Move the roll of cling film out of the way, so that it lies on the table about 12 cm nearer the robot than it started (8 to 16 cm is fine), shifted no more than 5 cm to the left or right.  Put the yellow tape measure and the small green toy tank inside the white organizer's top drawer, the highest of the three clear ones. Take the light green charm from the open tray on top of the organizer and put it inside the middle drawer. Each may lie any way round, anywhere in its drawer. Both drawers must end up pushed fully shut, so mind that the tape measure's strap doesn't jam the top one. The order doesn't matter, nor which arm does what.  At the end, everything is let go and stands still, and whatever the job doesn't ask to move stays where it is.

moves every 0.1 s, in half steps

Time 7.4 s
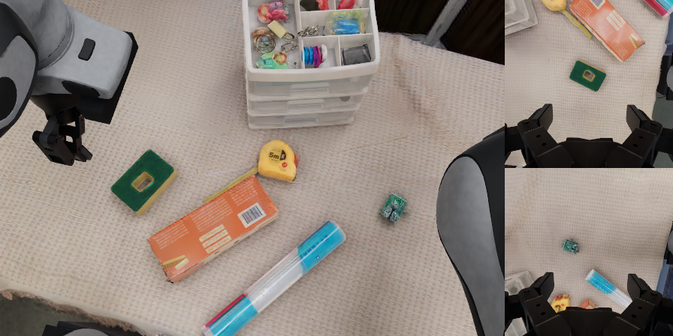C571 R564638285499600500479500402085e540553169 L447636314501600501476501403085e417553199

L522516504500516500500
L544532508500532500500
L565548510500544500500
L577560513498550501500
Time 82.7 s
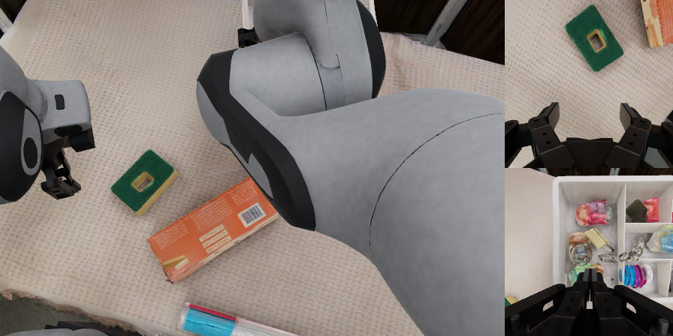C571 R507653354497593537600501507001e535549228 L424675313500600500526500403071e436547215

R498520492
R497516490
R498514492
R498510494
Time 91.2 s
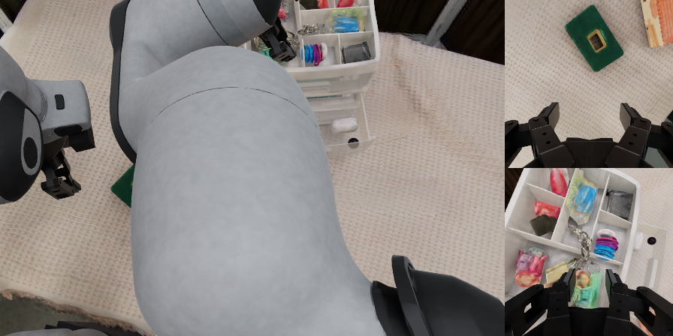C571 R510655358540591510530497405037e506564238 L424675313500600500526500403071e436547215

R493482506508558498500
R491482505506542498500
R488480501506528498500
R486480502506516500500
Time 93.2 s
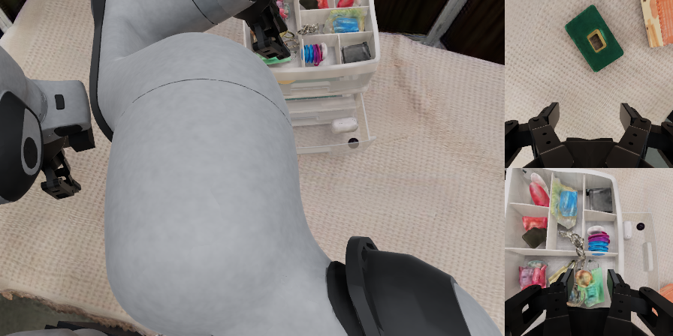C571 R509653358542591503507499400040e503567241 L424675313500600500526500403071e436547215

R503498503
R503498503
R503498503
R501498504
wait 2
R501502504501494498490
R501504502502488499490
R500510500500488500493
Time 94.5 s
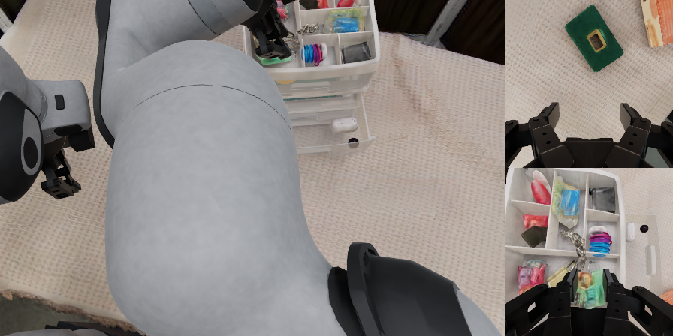C571 R509654358543590505511501401030e503567240 L424675313500600500526500403071e436547215

R499512502
R497508503
R497506505
R497506505
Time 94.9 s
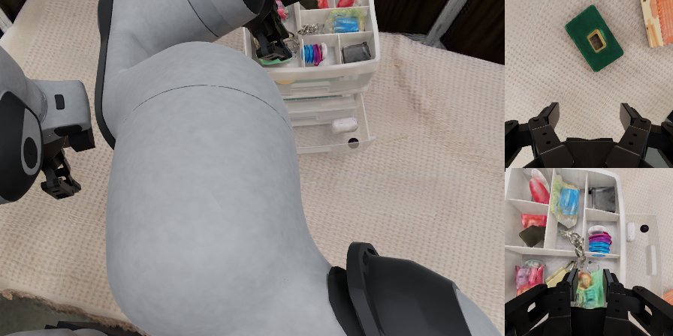C571 R509655358543590505511501401030e503567240 L424675313500600500526500403071e436547215

R497506505
R497506505
R499504504
R501504504
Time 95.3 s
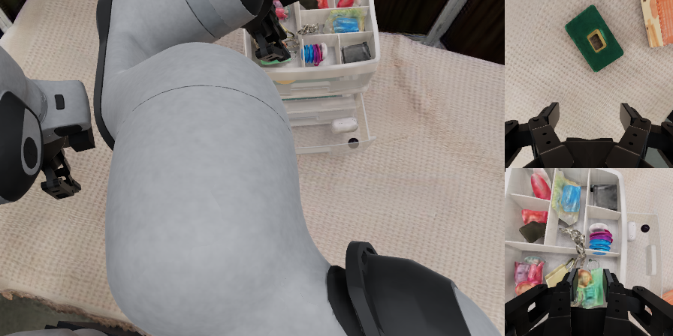C571 R509656358542590505513500401030e503567240 L424675313500600500526500403071e436547215

R502502506
R501500504
R499498504
R497498503
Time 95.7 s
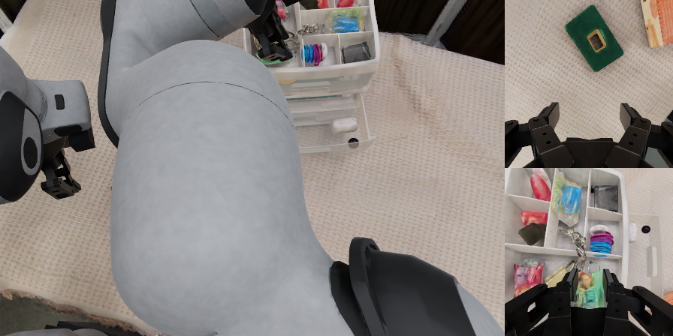C571 R509656358542590505513499401030e503567241 L424675313500600500526500403071e436547215

R494498502
R496498501
hold
hold
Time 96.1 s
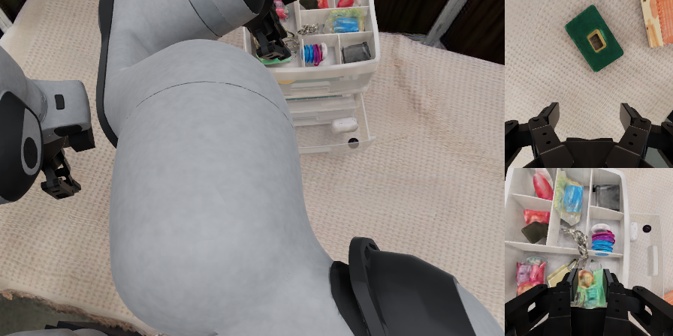C571 R509656358542591506514500401030e503567241 L424675313500600500526500403071e436547215

R500506500
R499510498
R499514498
R500518500
R502516499
R502514499
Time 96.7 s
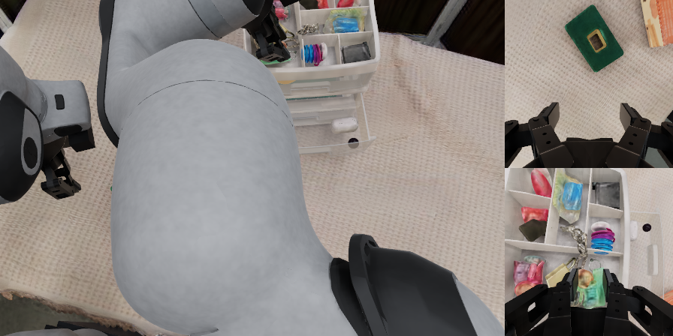C571 R508657358542591505514499401030e503567241 L424675313500600500526500403071e436547215

R502512501
R502510501
R502510501
R500508500
R500508500
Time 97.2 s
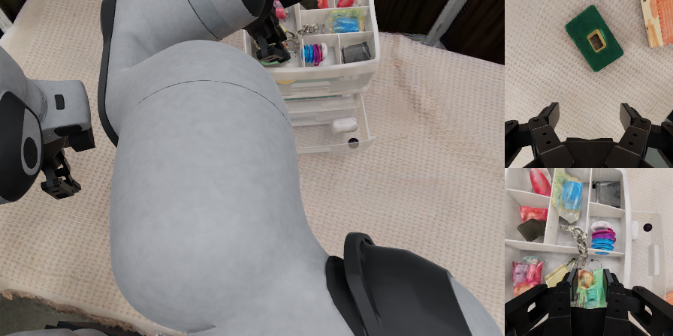C571 R509658358542591505514499401030e503568241 L424675313500600500526500403071e436547215

R500504500
hold
hold
hold
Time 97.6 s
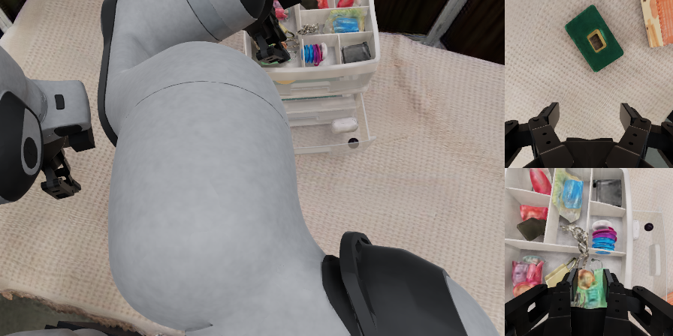C571 R509658359542591505514499401030e503568241 L424675313500600500526500403071e436547215

R501498498502502499470
R501498498502502499470
R501498498502502499474
R501498498502502499476
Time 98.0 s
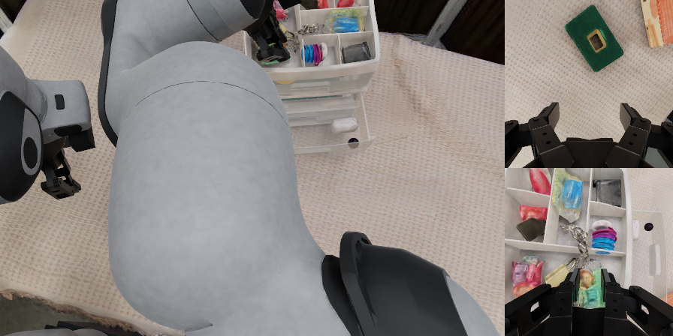C571 R509658359542591505513499401025e503568241 L424675313500600500526500403071e436547215

R501468498500500500476
R501440498500500500476
R502426485499488502490
R502420470497476503490
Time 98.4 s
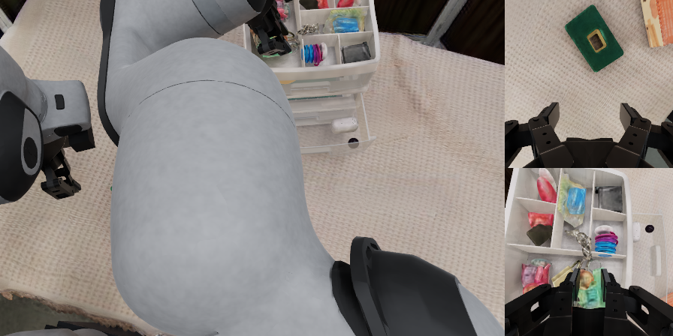C571 R509653360541591508514502401025e504566240 L424675313500600500526500403071e436547215

R505436451493460504490
R507460436491450505490
R509482429490442507490
R510494426490438509490
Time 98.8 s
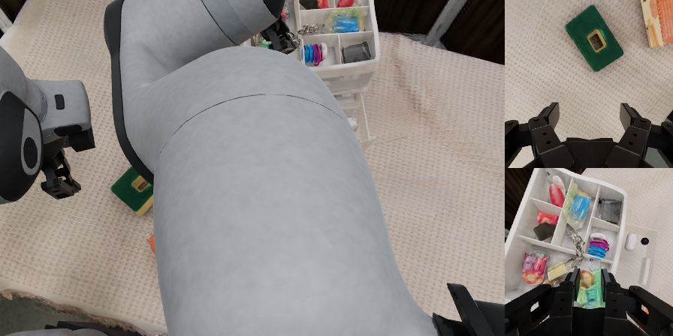C571 R510648354539591514534500406025e513558233 L424675313500600500526500403071e436547215

R508498427491438511490
R506496427491436513490
R504494428491436513490
R503494430491436513490
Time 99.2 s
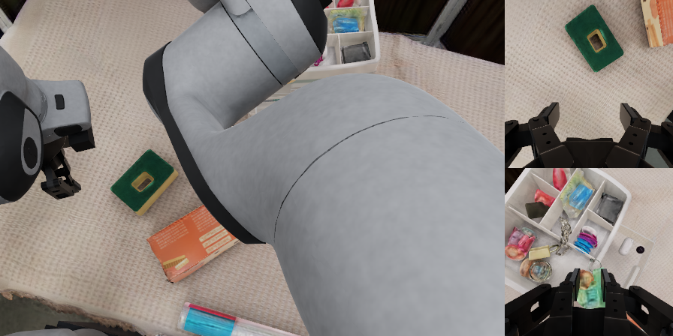C571 R511649346532592521558498419025e528550227 L424675313500600500526500403071e436547215

R503498437491436513490
R503502445493436512490
R502512456495436512490
R500518465496436509490
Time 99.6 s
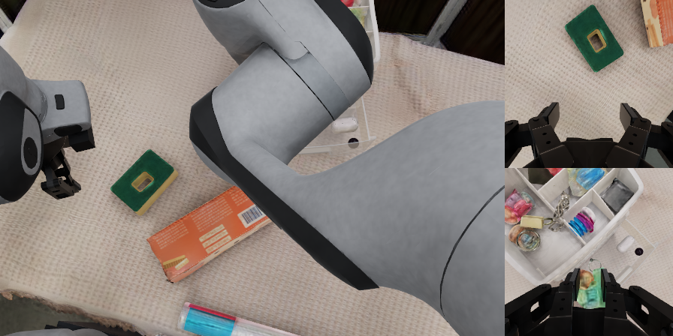C571 R511652338521594525579499439025e544547224 L424675313500600500526500403071e436547215

R502528479500436506490
R506536492503436503490
R509544502504436501490
R510548507506438498490
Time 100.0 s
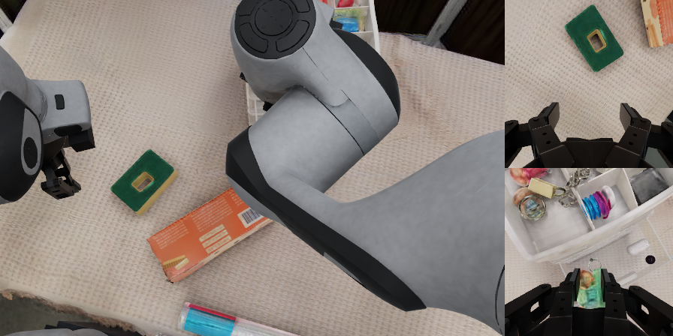C571 R511658336511595530592502461025e550547223 L424675313500600500526500403071e436547215

R509530508505454496490
R505530511505460495490
R500526515505460495490
R499526517505462495490
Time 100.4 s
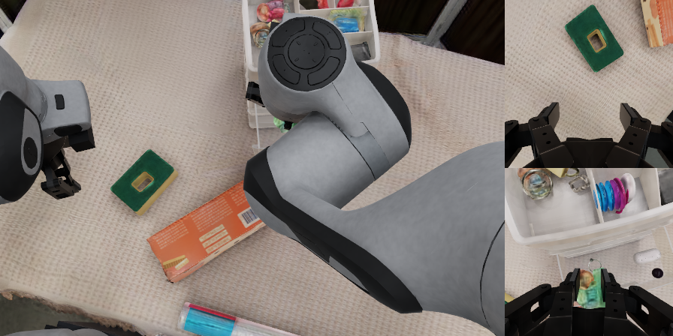C571 R512665335503594533598503481025e549547224 L424675313500600500526500403071e436547215

R503518518504472493490
R503516518504474493490
R503512518504476493490
R503512518504476493490
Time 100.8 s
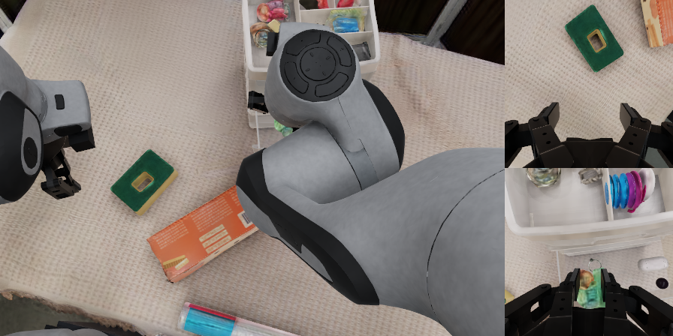C571 R512669336500594534600503493025e542547225 L424675313500600500526500403071e436547215

R502512516504476493490
R500514515505476495490
R500514515505476495490
R502510514505480495490
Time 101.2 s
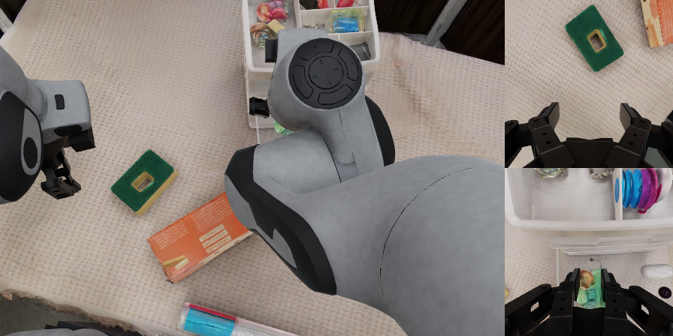C571 R512672336497594535600503502025e537548226 L424675313500600500526500403071e436547215

R504506513502486493490
R501500512503490495490
R499494513501490496490
R499492513501492498490
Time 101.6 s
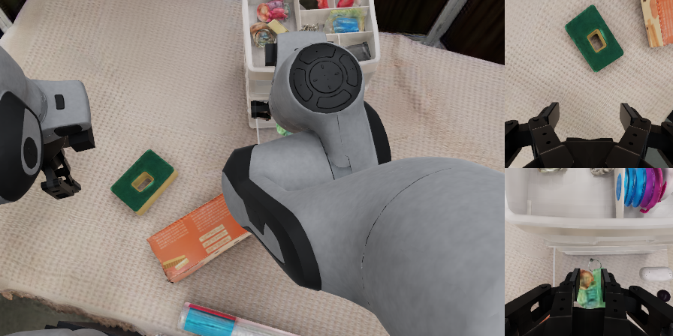C571 R512673336497594535600501504025e535548226 L424675313500600500526500403071e436547215

R499492513501492498490
R499492513501492498490
R497492511501494498490
R496492509
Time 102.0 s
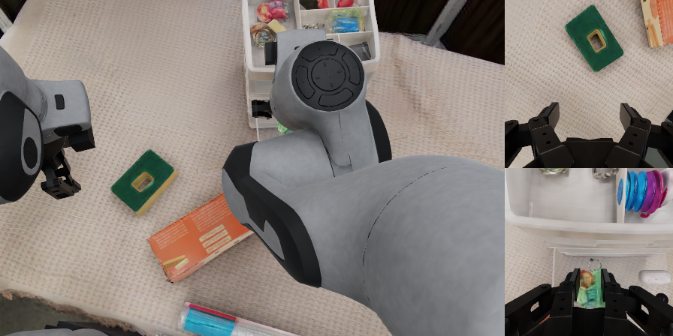C571 R512673337497594535600501507025e535548227 L424675313500600500526500403071e436547215

R498494507
hold
hold
hold
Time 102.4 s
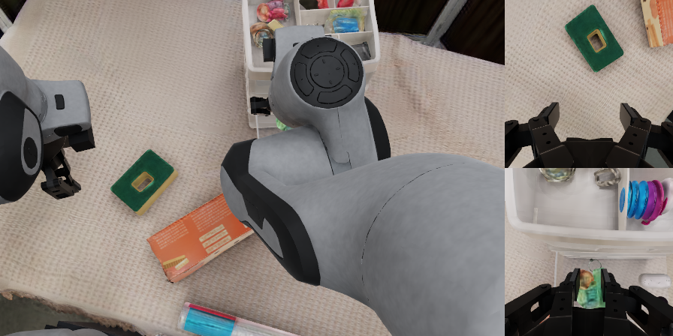C571 R512672338497593536600500508025e534549227 L424675313500600500526500403071e436547215

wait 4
R499520498
R499538498
R500552500
R503554503
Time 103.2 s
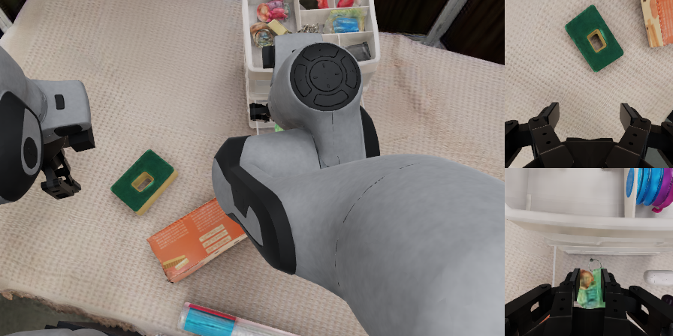C571 R511676337496594534600501508025e532549228 L424675313500600500526500403071e436547215

R505548509
R505530511506500498490
R503522512506500498490
R503516512506500500490
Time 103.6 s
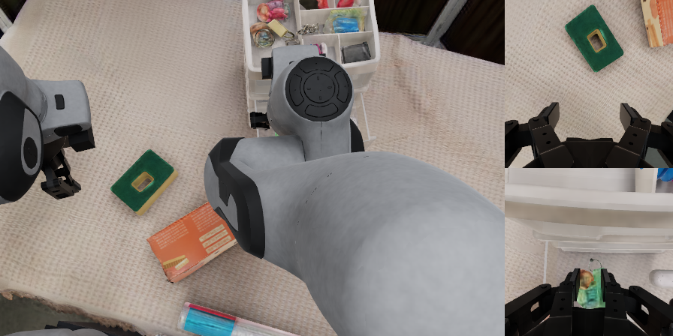C571 R512683336497594533600500508025e526552232 L424675313500600500526500403071e436547215

R501514512506500500490
R503516510506502500490
R503516510506502500490
R503516510506502500490
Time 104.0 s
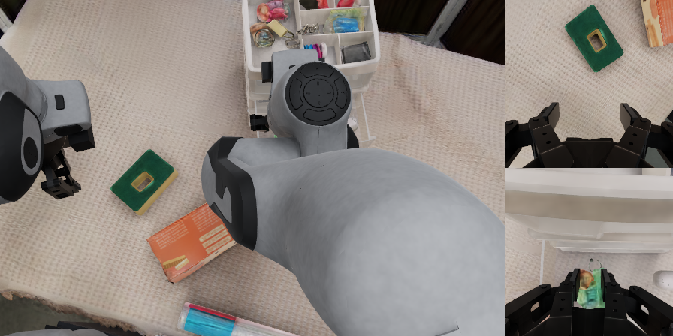C571 R512686336497594533600500508025e525553234 L424675313500600500526500403071e436547215

R503512510506500500490
R503506510506500498490
R503500510506500498490
R503498510506500500490
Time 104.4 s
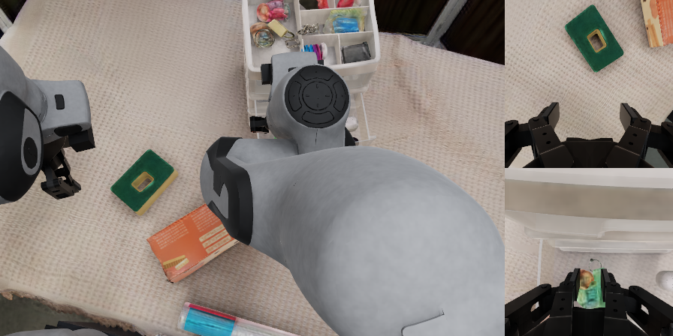C571 R512687337497594533600500508025e524554235 L424675313500600500526500403071e436547215

R504498507506502500490
R504498507506502500490
R504498505
hold
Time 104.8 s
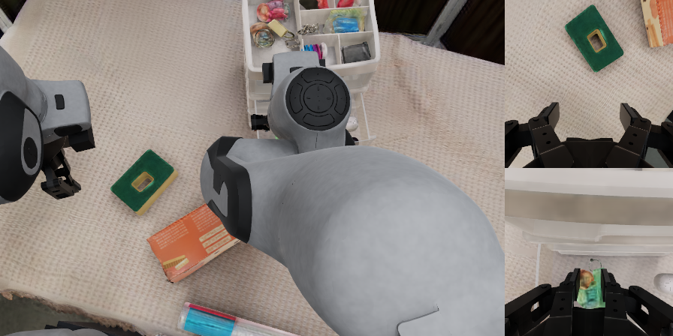C571 R512687338497594535600500508024e524554236 L424675313500600500526500403071e436547215

hold
hold
hold
hold
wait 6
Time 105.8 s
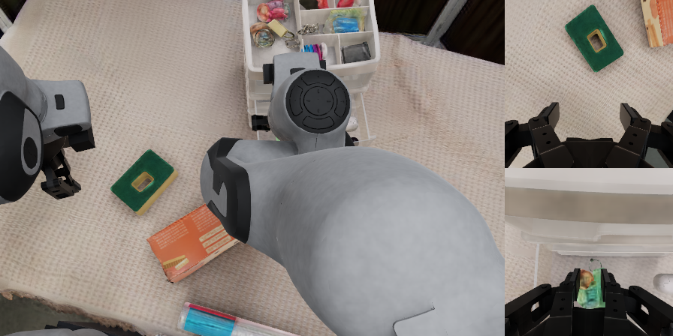C571 R512687338497593536600500507024e524554236 L424675313500600500526500403071e436547215

R498498499500500500514
R498498499500500500512
R498498499500500500512
R498498501500500500505
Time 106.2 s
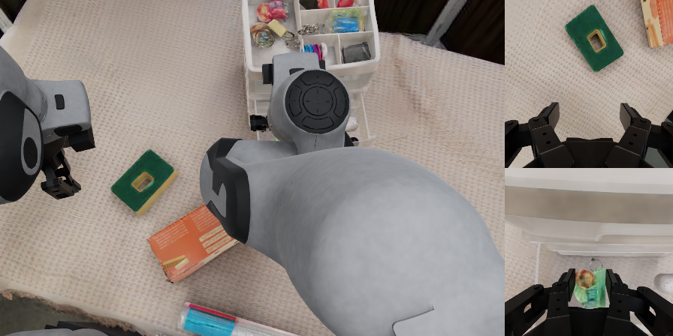C571 R512687338497593536600500508037e524554235 L424675313500600500526500403071e436547215

R500462500
R500424500
R505404482496500501500
R504406462491502505500
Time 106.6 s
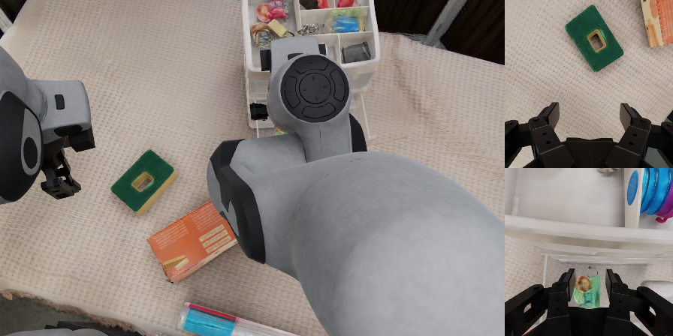C571 R513677340500592539599496509037e527551230 L424675313500600500526500403071e436547215

R509436450488504508500
R520472426482504509506
R530494408477504509506
R531502412479506506500
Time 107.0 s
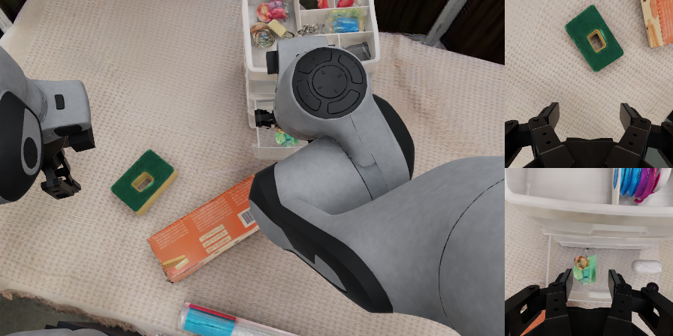C571 R515673331499595532599497510043e546547225 L424675313500600500526500403071e436547215

R535498413481506505500
R539494418482506503500
R541492424486506502500
R537504446490506501505
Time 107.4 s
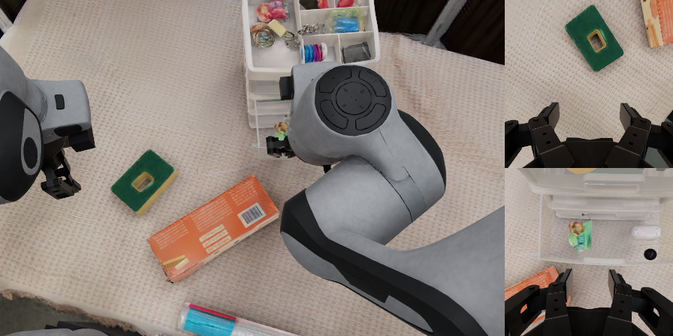C571 R519674319498597524600500510043e560547221 L424675313500600500526500403071e436547215

R532514468494506500505
R531522483495506497500
R530526496497504497500
R528524502
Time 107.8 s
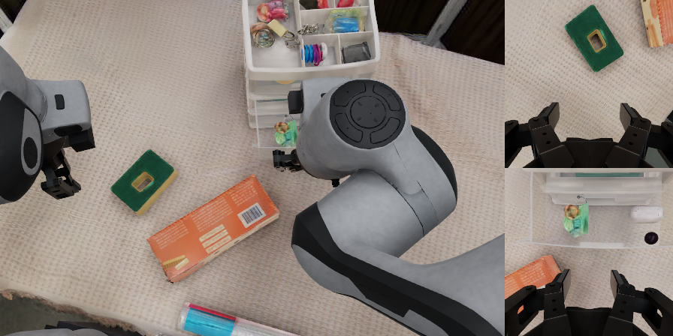C571 R521677315496598521600502509048e563547220 L424675313500600500526500403071e436547215

R525524507
R521522509499502496500
R520522511
R518522512
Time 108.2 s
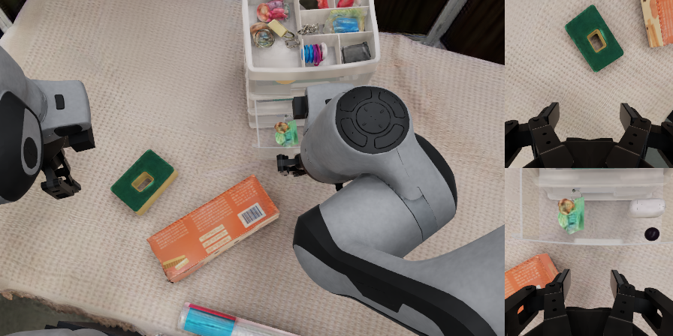C571 R522680314496598520600503508048e561547221 L424675313500600500526500403071e436547215

R518518513
R518512513500502494500
R518508513500502494500
R516502514
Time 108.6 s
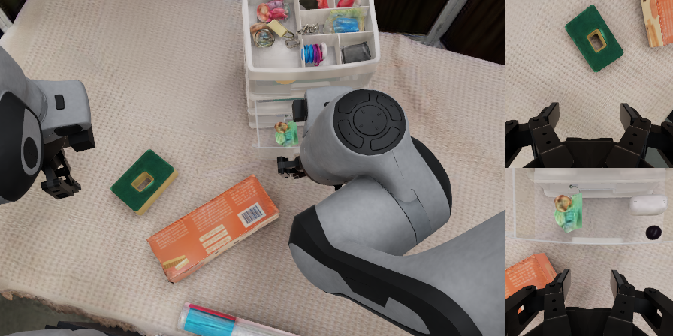C571 R522682314497598519600502508048e559547222 L424675313500600500526500403071e436547215

R515500515
R515498515
R515498515
R515498515
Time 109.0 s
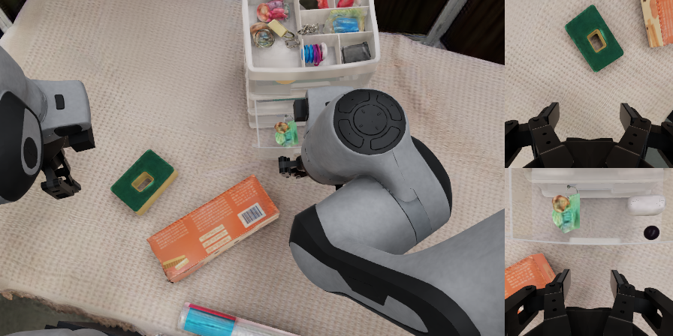C571 R523682314497598519600501508048e558547223 L424675313500600500526500403071e436547215

R510498514
R505498509
R501500504
hold
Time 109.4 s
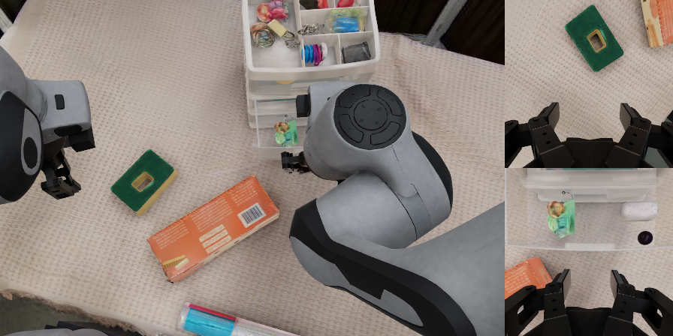C571 R524682316499598520600500507048e557547223 L424675313500600500526500403071e436547215

hold
hold
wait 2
R498500513
R497500526
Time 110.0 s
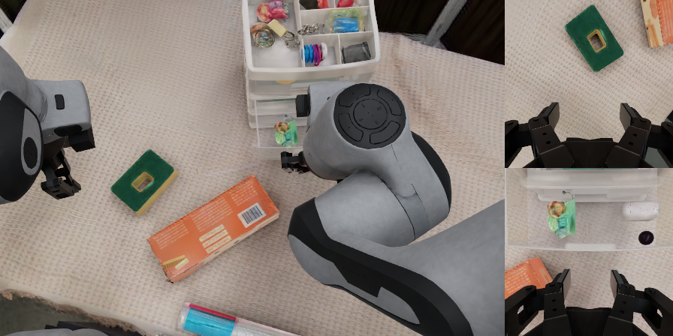C571 R524682316498598519600501507048e555547223 L424675313500600500526500403071e436547215

R498502542502498499500
R497502549505498496500
R500502544507498494500
R503502555516498491500
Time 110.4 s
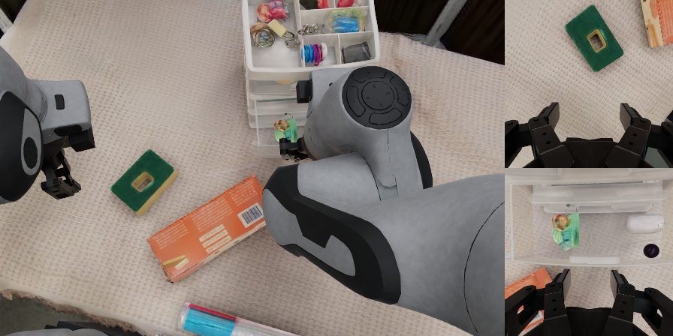C571 R522682322494598521600505507048e545547226 L424675313500600500526500403071e436547215

R505502567524498491500
R505508577529498492500
R509512576526498490500
R510514557517500493500
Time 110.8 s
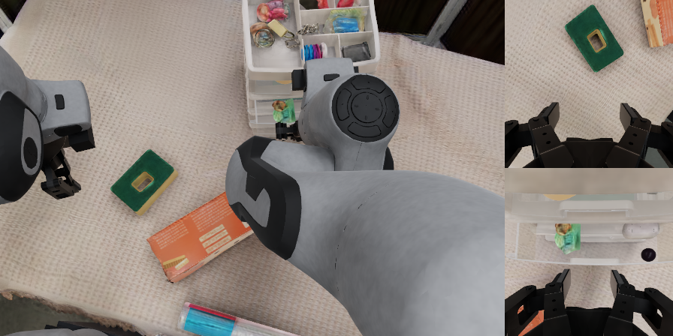C571 R522682332496594535600501507048e530550229 L424675313500600500526500403071e436547215

R507512552513500496500
R501508548512500499500
R498506544513498501500
R498504538511498501500
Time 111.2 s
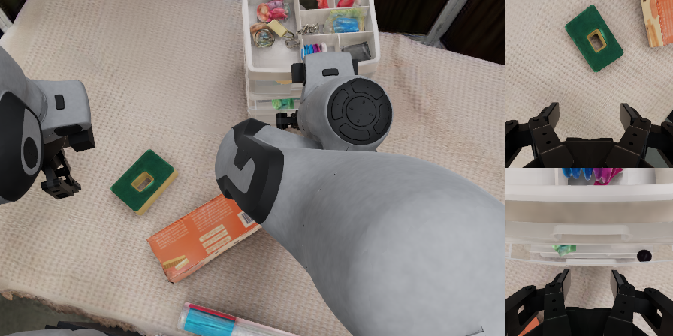C571 R522683339497591542600500507048e527552234 L424675313500600500526500403071e436547215

R498504528506498500500
R499504525
R496502524
R494502523
